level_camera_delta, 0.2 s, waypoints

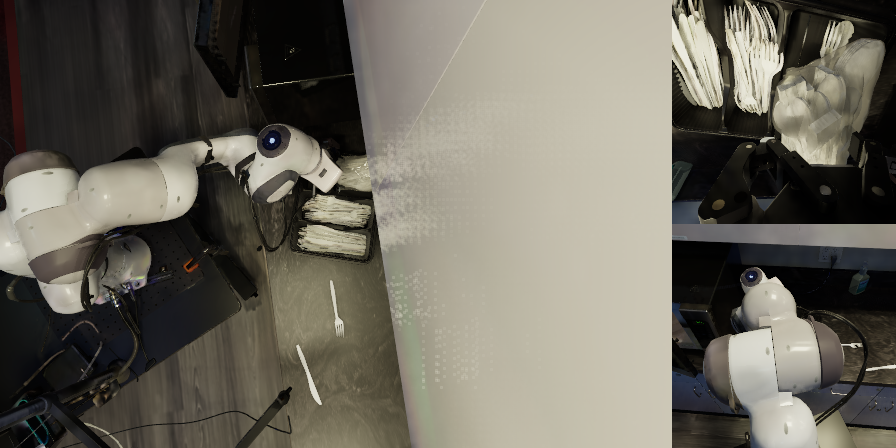R 11 1193 240, 39 92 0, 0 0 100, 71. Camera 1341, 0 100 9, 100 0 0

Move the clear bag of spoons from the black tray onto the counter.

R491489497501502502460
